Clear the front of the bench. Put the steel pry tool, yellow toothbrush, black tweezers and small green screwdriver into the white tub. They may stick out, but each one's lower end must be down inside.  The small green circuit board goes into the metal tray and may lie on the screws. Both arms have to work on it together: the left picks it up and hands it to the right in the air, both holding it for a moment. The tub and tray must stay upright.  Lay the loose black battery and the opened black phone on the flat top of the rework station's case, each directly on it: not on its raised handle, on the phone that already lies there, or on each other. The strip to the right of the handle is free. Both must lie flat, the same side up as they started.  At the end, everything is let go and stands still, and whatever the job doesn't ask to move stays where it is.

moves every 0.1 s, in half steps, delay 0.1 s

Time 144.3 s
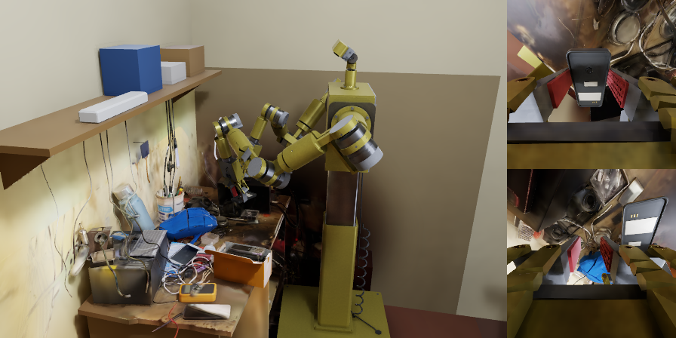C520 R483687713464593498556520420030e540649769 L488697694524594524427501568050e508632612

R549518459494476473500e477470511
R550512465493480477500e482474513
R540506472493484481500e485478510
R524502484496490488500e491486505
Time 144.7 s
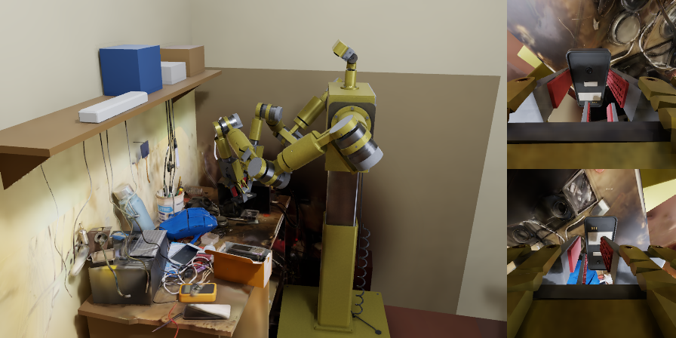C520 R493691704484598489571503430030e536643771 L488697694524594524427501568050e508632612

R507500495e496494503
hold
hold
hold
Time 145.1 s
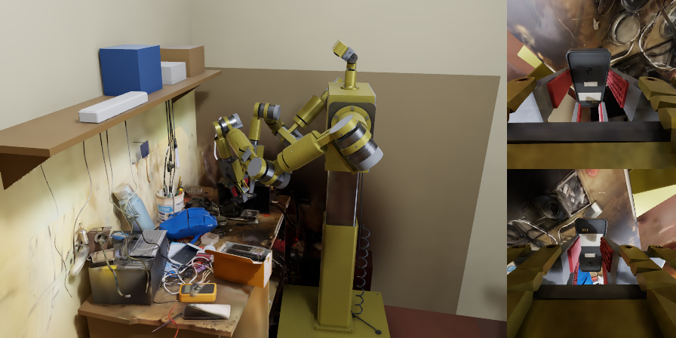C520 R495691702488598487573500432030e535642772 L488697694524594524427501568050e508632612

hold
R500500500500500500535
R500500500500500500535
R500500500500500500525
R500500500500500500507
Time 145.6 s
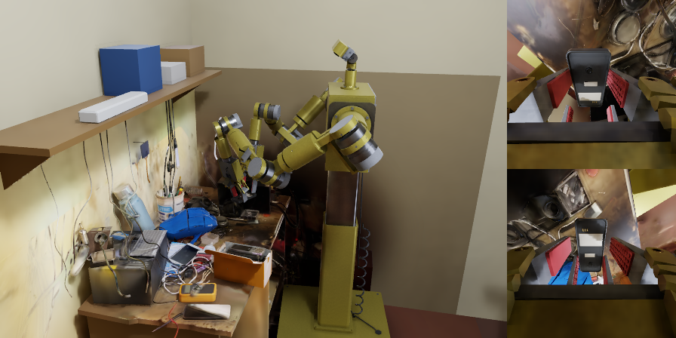C520 R495691702488598487573500432061e535642772 L488697694524594524427501568050e508632612

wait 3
R500502500
R500506500
R500510498
R498512498
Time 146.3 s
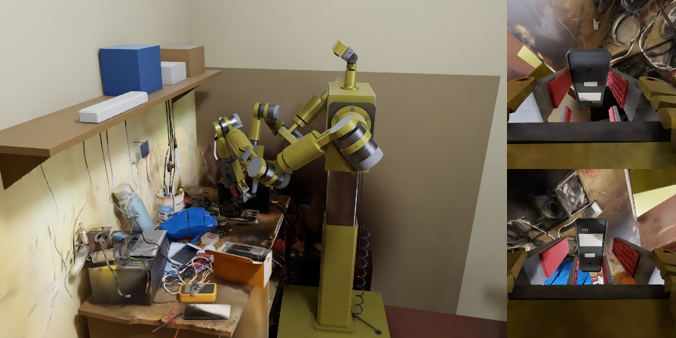C520 R495691702488598487573500432064e535642772 L488697694524594524427501568050e508632612

R498510498
R500510498
R500508500
R500506500
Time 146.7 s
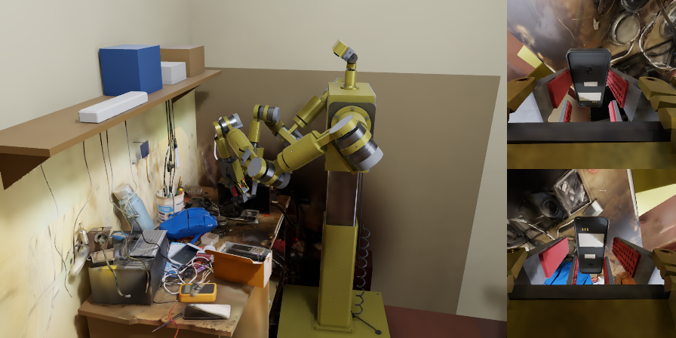C520 R495693702488598487573500432064e536643772 L488697694524594524427501568050e508632612

R498506498e509510491
R498506498e509512491
R502506498
R500506500
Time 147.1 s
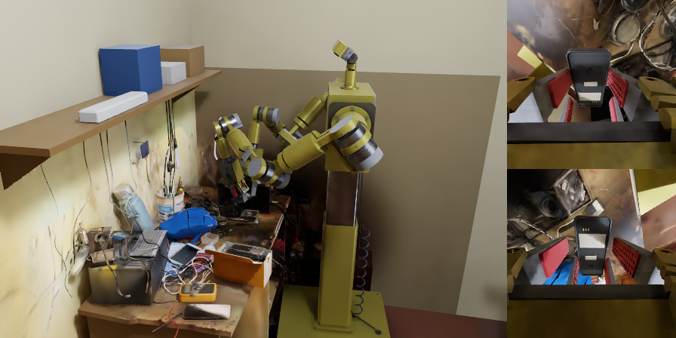C520 R494695702488598487573500432064e537644771 L488697694524594524427501568050e508632612

R500506500
R500504498
R500504498
R500504500
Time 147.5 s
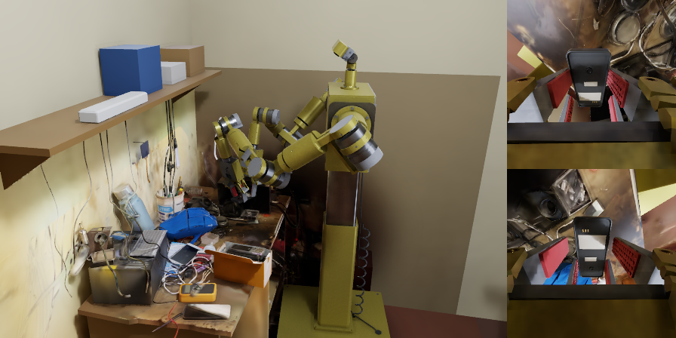C520 R494696702488598487573500432064e537644771 L488697694524594524427501568050e508632612

R500504500500500500495
R500504500500500500495
R500506498
R498506498
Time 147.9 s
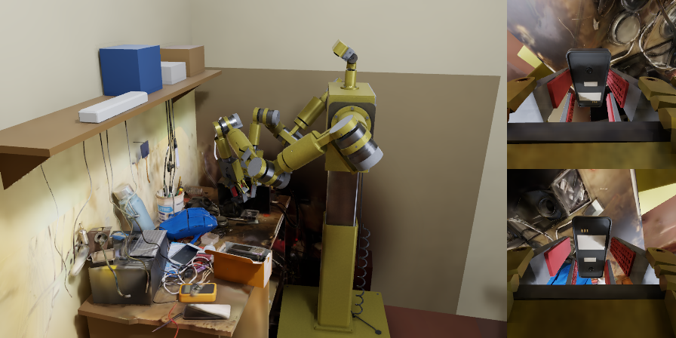C520 R494696702488598487573500432059e537645771 L488697694524594524427501568050e508632612

R498504500
R500504500e507508493
R500502500500500500495e507508493
R502500498500500500495
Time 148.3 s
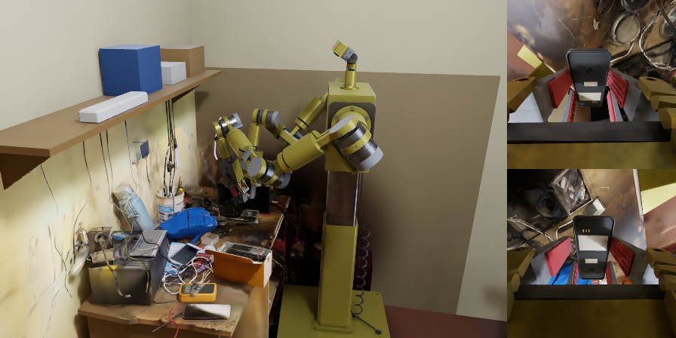C520 R494697702488598487573500432058e538646771 L488697694524594524427501568050e508632612

R500500498500500500492
R500502500500500500492
R500500500500500500492
R500500500500500500492
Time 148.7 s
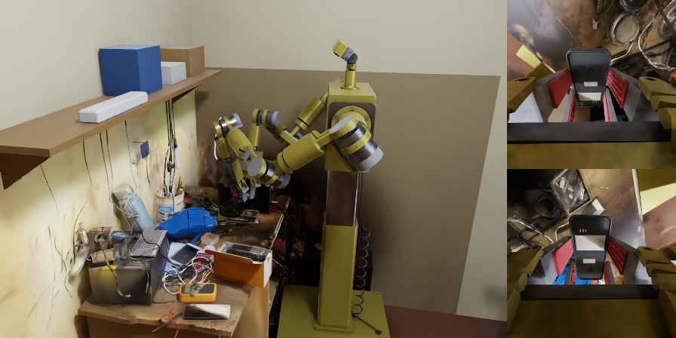C520 R494698701488598487573500432050e538646770 L487697694523594525427500568050e508632612

R500500500500500500495
R500500500500500500495
R500500500500500500506
hold
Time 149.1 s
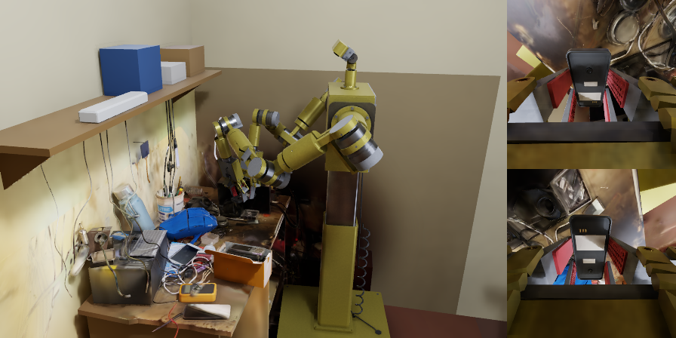C520 R494698701488598487573500432050e538646770 L487697694523594525427500568050e508632612

hold
hold
L500500500500500500514
L500500500500500500514
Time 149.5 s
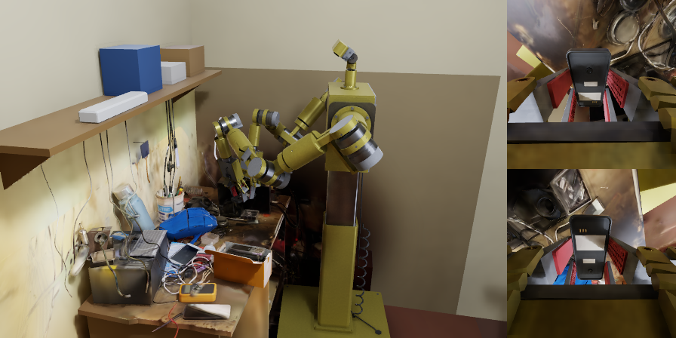C520 R494698701488598487573500432050e538646770 L487697694523594525427500568050e508632612

L498500500500500500512
hold
hold
hold
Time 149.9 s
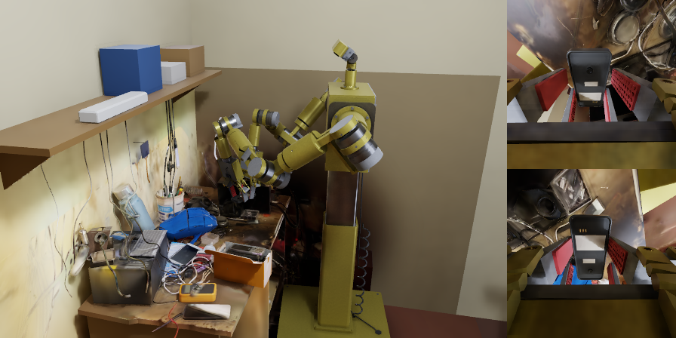C520 R494698701488598487573500432050e538646770 L487697694523594525427500568062e508632612

hold
L498492498
L497484496
L495482497
L495484497e484476486
L495486497e484474484
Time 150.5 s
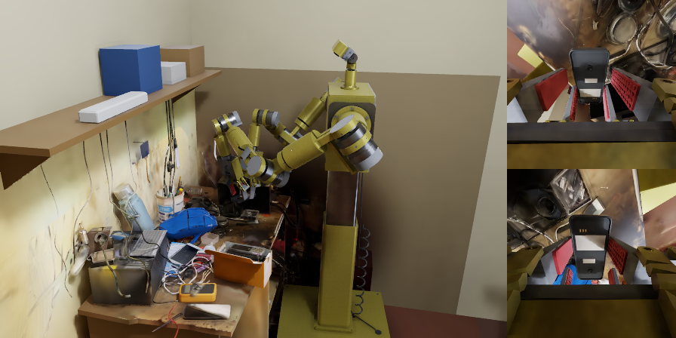C520 R494698701488598487573500432050e538646770 L487694694524594525427501568062e507631612

L493490493
R501492506 L495484495
R502482512 L493476495
R502480514 L493474495
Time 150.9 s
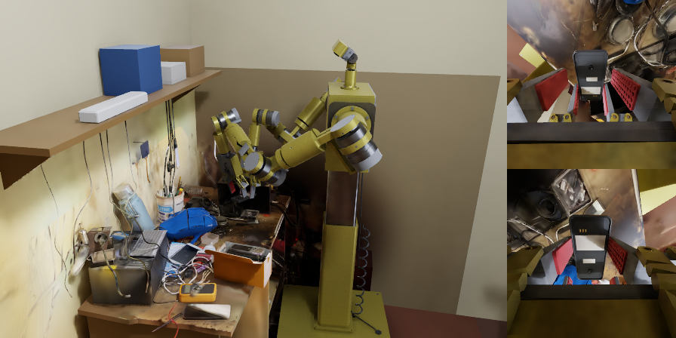C520 R494697702488598487573500432050e538646771 L486690693524594525427500569062e505627610

R502480514 L493474493
R499488508 L495486495e491482491
R498496500 L498496500e493488493
hold
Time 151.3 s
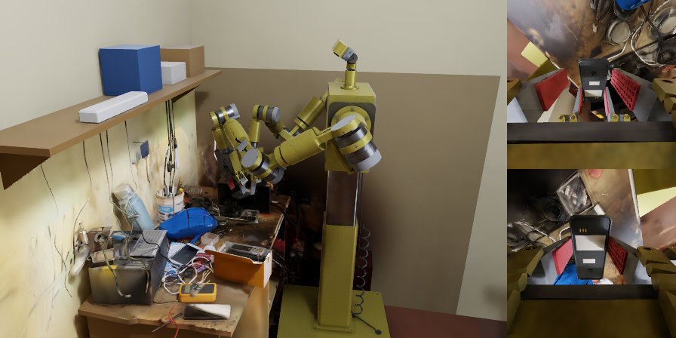C520 R495694704488598487573500432050e537645772 L486686692524594525427501569062e503624609

hold
hold
R492494529502510498500e500500512
R479480606505536493500e496500545
R468458688507562493500e495498581
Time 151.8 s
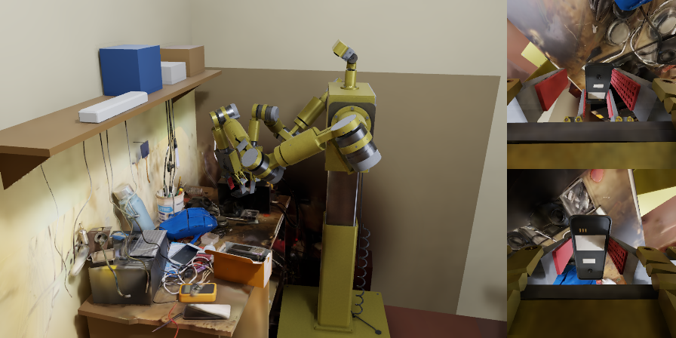C520 R494693707489599488571500430050e537645772 L485686692524594525427500569062e503624608

R471438740509576495500e498492603
R487430750511578494500e503486605
R501430708508568499500e506484586
R509454634504544501500e506490558
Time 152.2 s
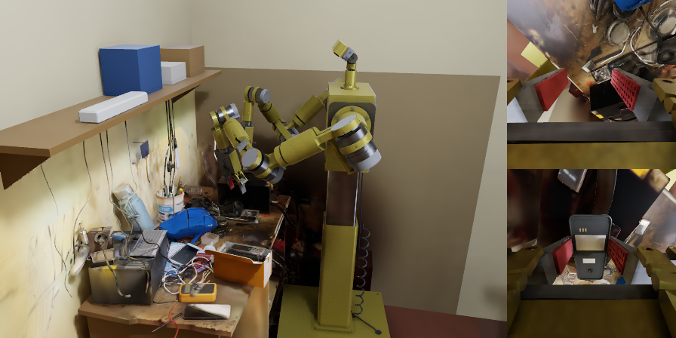C520 R490680759492600502519504402050e537643793 L485686692524594525427500569062e503624608

R505484548502516502500e503496524
R501498510
R500500500
hold
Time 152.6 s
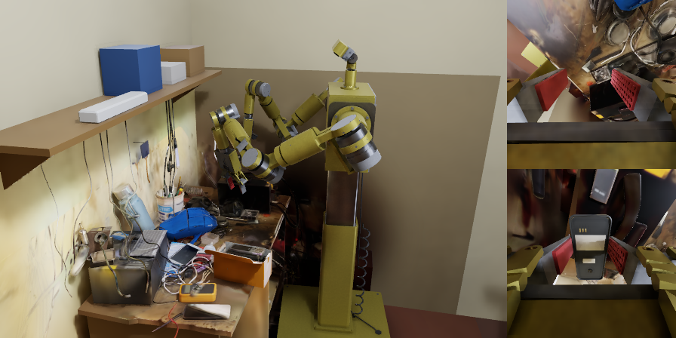C520 R491675771491599505506506400050e538643800 L485686692524594525427500569062e503624608

hold
R501520504496510503500e513520506
R506562511493532511500e545560516
R515588518492544515500e570584520
R518572514493534511500e561568516
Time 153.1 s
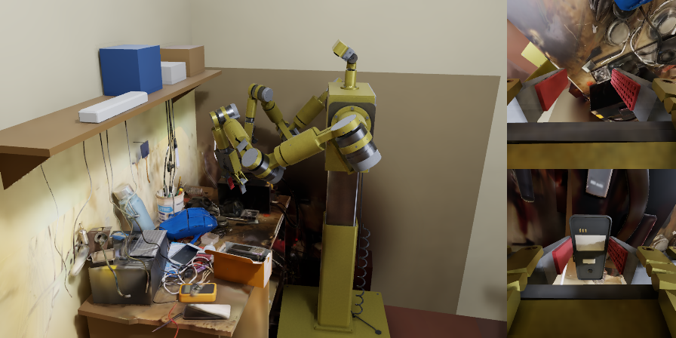C520 R491680772487599504494503400050e542647801 L485686692524594525427500569062e503624608

R513534506498514502500e527528508
R504508501
hold
hold
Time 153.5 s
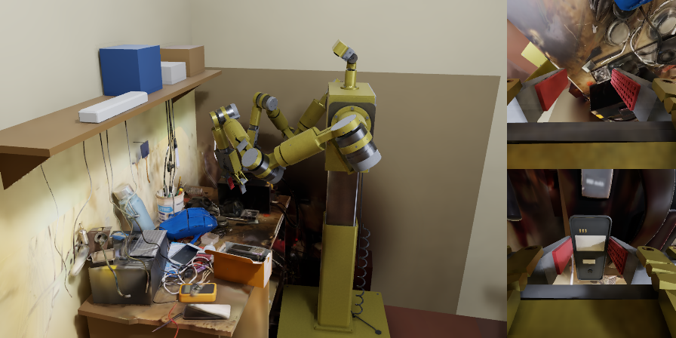C520 R493690774483599504479500402050e549656803 L485686692524594525427500569062e503624608

hold
R500508500
R500518500
R500522500
R500520500
R500514500
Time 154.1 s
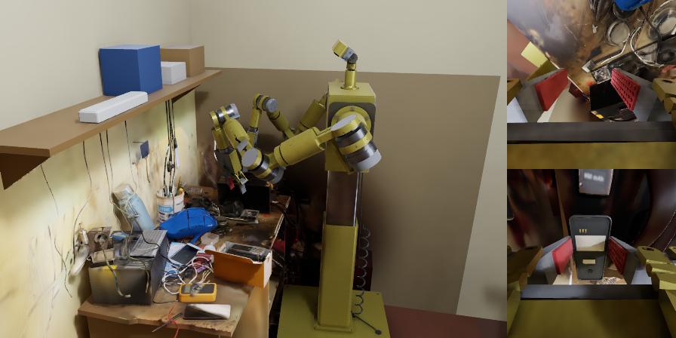C520 R493693773483598503479500402050e551657804 L485686692524594525427500569062e503624608

R502510502
R500508500
R500510500
R500506500500500500514
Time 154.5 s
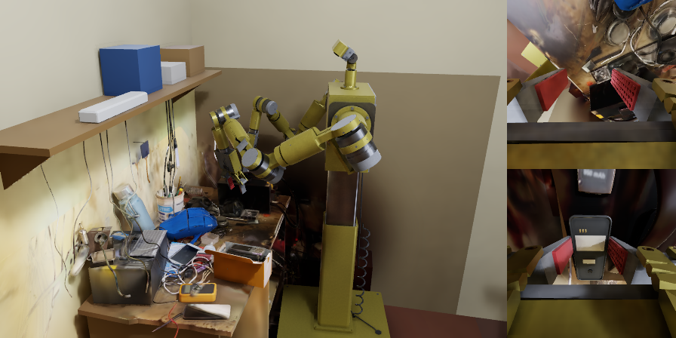C520 R493695774483598503479500402050e552658804 L485686692524594525427500569062e503624608

R500500500500500500509
R500496500500500500507e502506488
R500494500e502506488
R500486498
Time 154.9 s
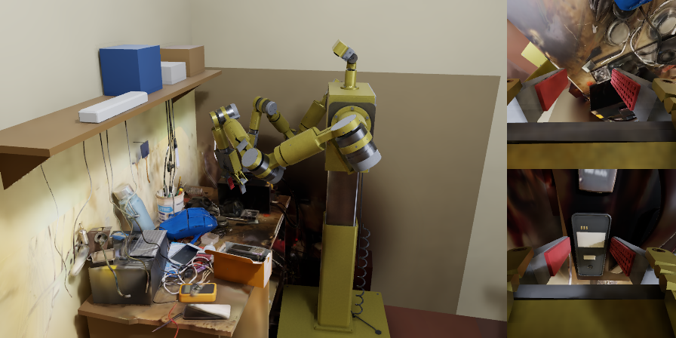C520 R493695774483598504479500402059e552659803 L485686692524594525427500569062e503624608

R500476500
R500472500
R500474498500500500495
R498472498500500500495
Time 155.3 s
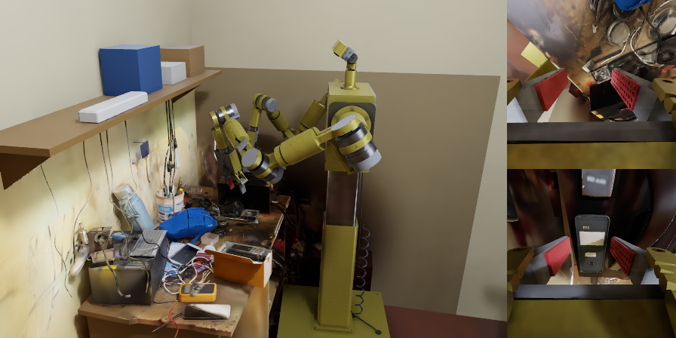C520 R493691774484599504479500402058e550657802 L485686692524594525427500569062e503624608

R498470498500500502492
R498480500500500502492
R500492500498498500492
R500498500500500500492
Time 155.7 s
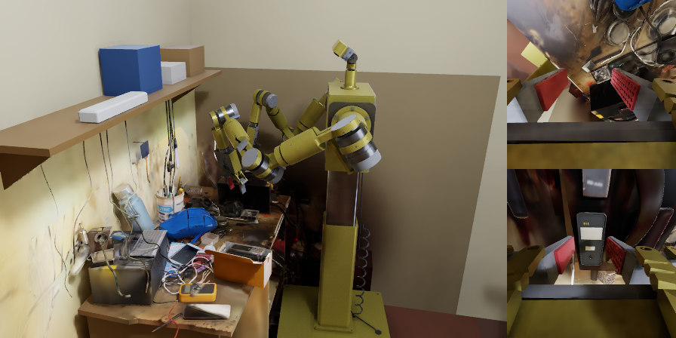C520 R493687774483598504479500402046e548655801 L485686692524594525427500569062e503624608

R500500500500500500492
R500500498500500500492
R500500500500500500492
R500500500500500500492
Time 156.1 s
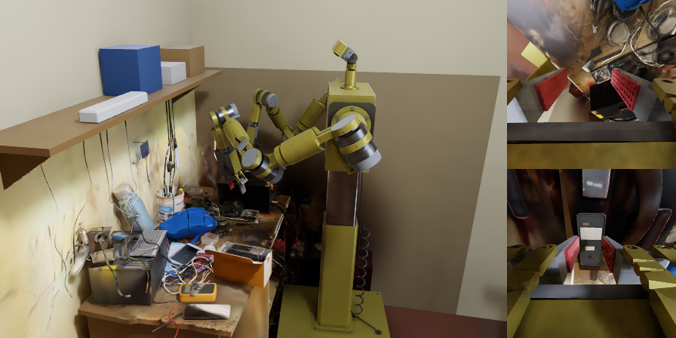C520 R493686774483598504479500402034e548655801 L485686692524594525427500569062e503624608

R500500500500500500492
R500500500500500500495
hold
hold
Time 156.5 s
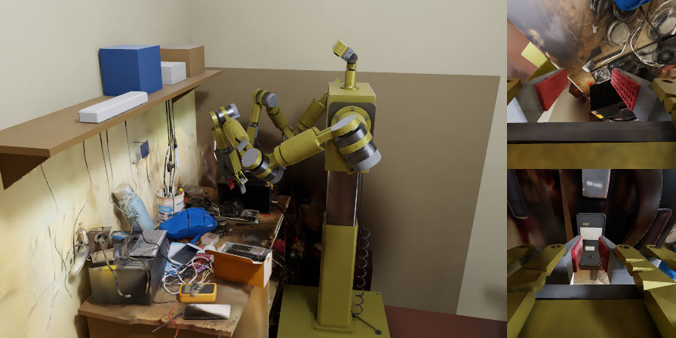C520 R493686774483598503479500402024e548655801 L485686692524594525427500569062e503624608

hold
hold
L497502496500502502500e500502500
L494510489501506504500e501508496
L491520481501512506500e503516490
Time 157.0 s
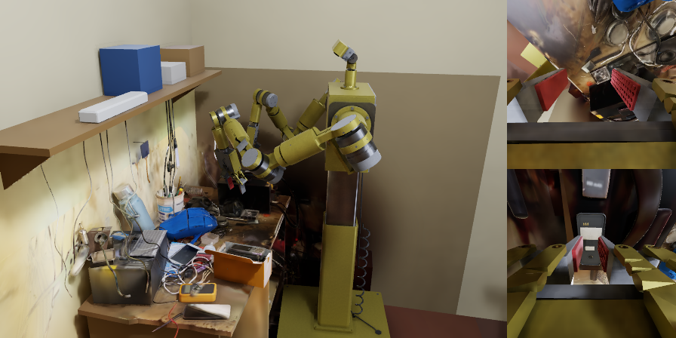C520 R493686774483598503479500402023e548655801 L485686691523594525428499569062e503624608

L486528472501518508500e504524485
L483536462501522510500e505530481
L479542454502526512500e509538475
L478548447500530514500e510542472
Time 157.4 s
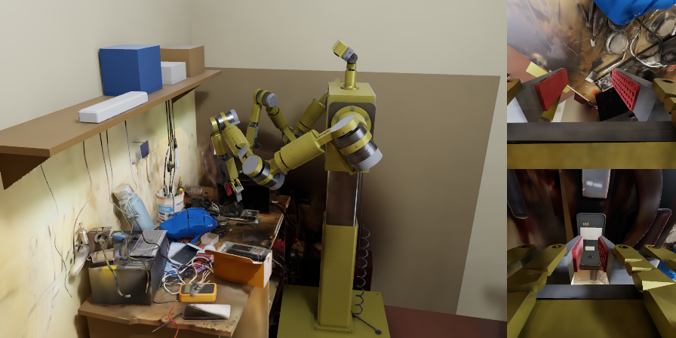C520 R493686774483598503479500402023e548655801 L481693684520595522440494579062e504630604

L479554438500534514500e514546468
L480556432498536514500e515548466
L480556428496536515500e519548463
L481554426496538515500e521548463
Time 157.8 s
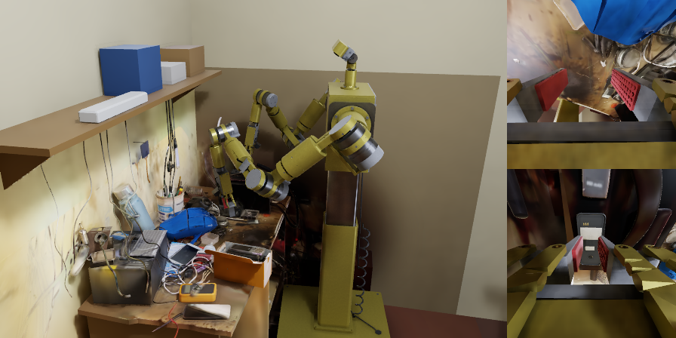C520 R493686774483598503479500402023e548655801 L476704671513598517465489593062e507639597

L485554421496538515500e525550460
L489552421494536513500e527546460
L489548421492536511500e527542464
L493542424491534509500e527538466
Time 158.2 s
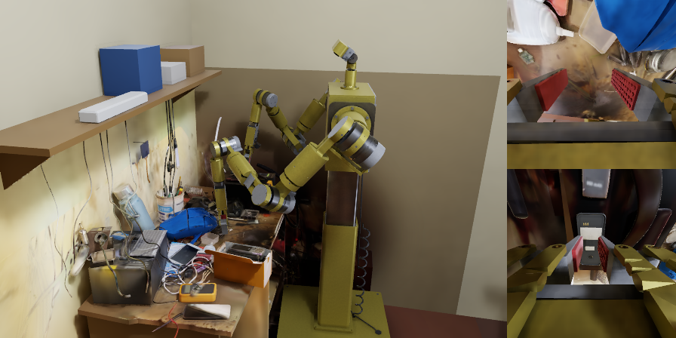C520 R493686774483598503479500402023e548655801 L472715654507599510495491599062e512649589

L496538430493530509500e527536466
L499534436493528507500e526530468
L500528441493524505500e523524475
L499520454493518505500e517518479
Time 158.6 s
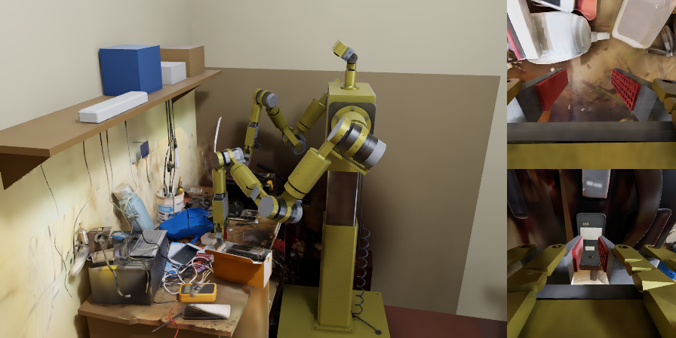C520 R493686774483598503479500402023e548655801 L471722640502600504517496598062e517656583

L499514466494514503500e512512486
L501508482498508500500e507508493
L501504494e503504495
hold
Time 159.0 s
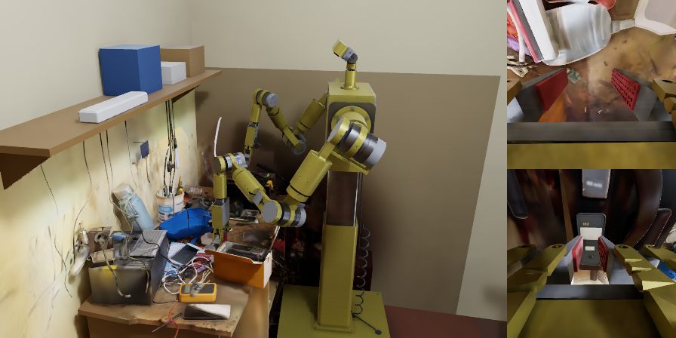C520 R493686774483598503479500402023e548655801 L471725633500600500527500596062e520659580

hold
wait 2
L499504496
L501508492
L501508490
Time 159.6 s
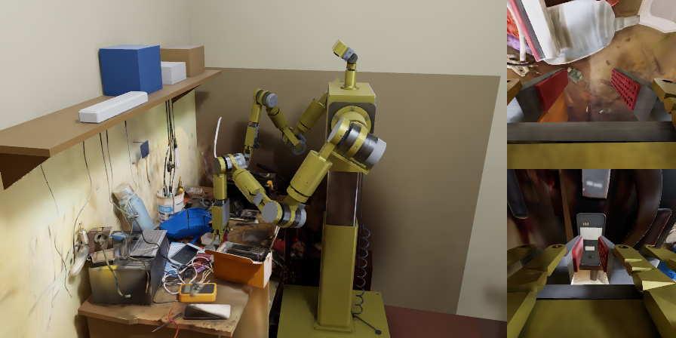C520 R493686774483598503479500402023e548655801 L471726632500600500527500596062e520659579

L501506492
L501506494
L499506494
L499506494
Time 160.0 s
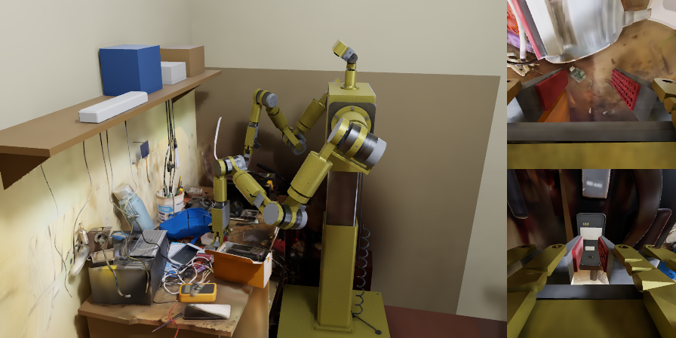C520 R493686774483598503479500402023e548655801 L472727630500600500527500596062e521660578

L499506496
L499506494
L501504494
L502504498
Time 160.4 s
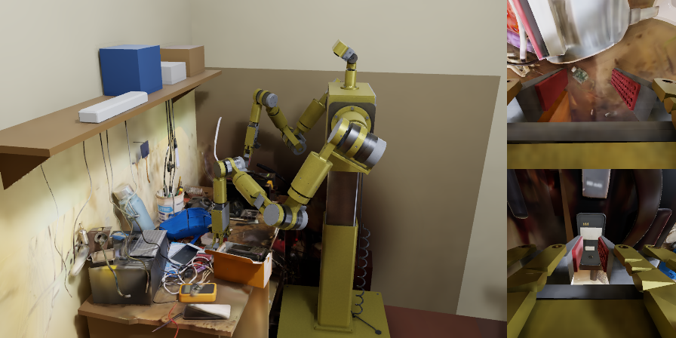C520 R493686774483598503479500402023e548655801 L471728629500600500527500596062e521660577

L500504498
L500504498
L500506498
L500506498
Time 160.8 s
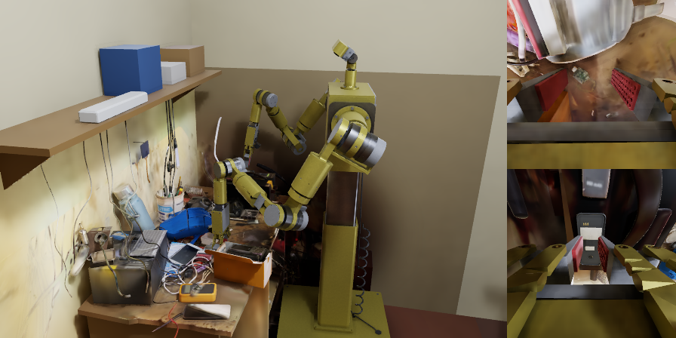C520 R493686774483598503479500402023e548655801 L471729629500600500527500596062e521660576

L500504498
L500504500
L500504500
L500506500
